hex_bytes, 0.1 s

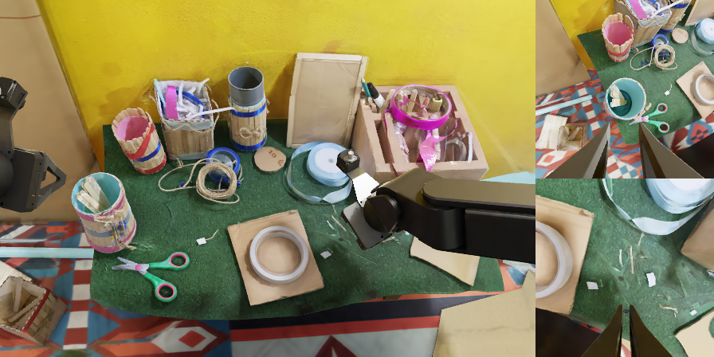R 188 667 339, -13 96 23, 84 -1 54, 6. L -252 515 323, 29 81 50, 94 -15 -30, 27. Camera 738, 5 84 54, 100 -6 0

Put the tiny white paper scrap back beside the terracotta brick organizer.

7CD8957F88108ED7EDFFF7F97FA80280A7F37F7B84
